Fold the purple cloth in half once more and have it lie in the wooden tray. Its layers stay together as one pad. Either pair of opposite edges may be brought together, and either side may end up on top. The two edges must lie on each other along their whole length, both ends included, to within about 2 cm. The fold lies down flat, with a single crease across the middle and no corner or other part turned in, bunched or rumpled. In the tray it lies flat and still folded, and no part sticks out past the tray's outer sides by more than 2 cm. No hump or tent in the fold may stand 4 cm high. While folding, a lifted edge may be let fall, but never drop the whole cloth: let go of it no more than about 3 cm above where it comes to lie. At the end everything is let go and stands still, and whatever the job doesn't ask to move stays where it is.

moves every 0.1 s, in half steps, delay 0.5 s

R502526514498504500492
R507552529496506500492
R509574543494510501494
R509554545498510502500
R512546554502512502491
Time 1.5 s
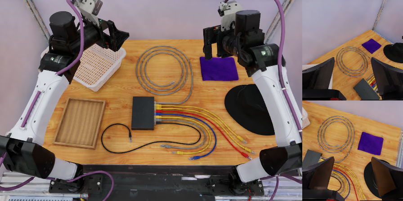C561 R551654389477550583596498527085 L471638395567507574575489434085

R513544556503514504492
R515554560503514504494
R514544550503514504500
R514548552504514502492
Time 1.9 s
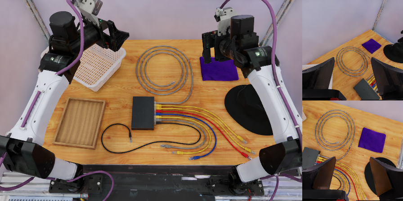C561 R551665391479556580596499526077 L471638395567507574575489434085

R514548554504514502492
R515556562504516502494
R516546552504514502500
R516552552502514502492
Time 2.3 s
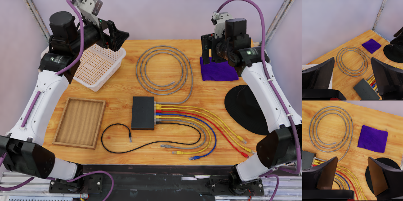C561 R553675397482559579597500522069 L471638395567507574575489434085

R516548552504514502492
R517556560503516504494
R516548550504514502500
R516554550502516502492
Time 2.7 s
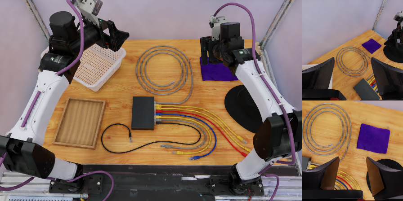C561 R554685403486561578598500518061 L471638395567507574575489434085

R516552552502516502492
R517560560502516502494
R516546550504514502500
R518540555506516503492
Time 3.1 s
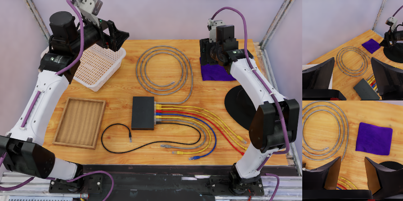C561 R555695409489564576599501514053 L471638395567507574575489434085

R517530560508516503492
R516536566508516503494
R515530560508514503500
R515522556508514503492
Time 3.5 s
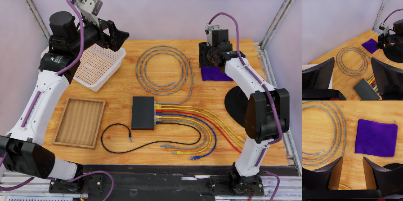C561 R556708414492568573600501510046 L471638395567507574575489434085

R514504554512514501492
R511496558514512502494
R512496552512512501500
R513498546510510501500
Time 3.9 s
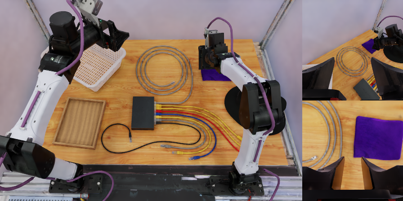C561 R557719418495571571600501505038 L471638395567507574575489434085

R513494542510510501500
R511490540510510501500
R512488538510510501500
R512488538510510501500
